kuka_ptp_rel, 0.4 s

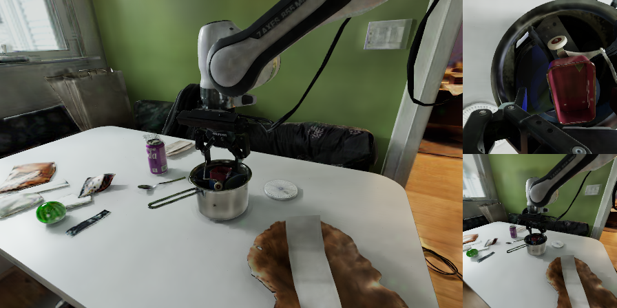R joints 13 46 8 -79 -7 126 85, 699 235 124, 0 0 -100, 90 43 0, 87. Camera 242 575 434, 70 -57 -43, -64 -77 -3

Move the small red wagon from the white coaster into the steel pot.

PTP_REL {A1 -0.09, A2 -5.78, A3 0.40, A4 3.12, A5 0.90, A6 -8.88, A7 -0.48}
GRIP(87.8)
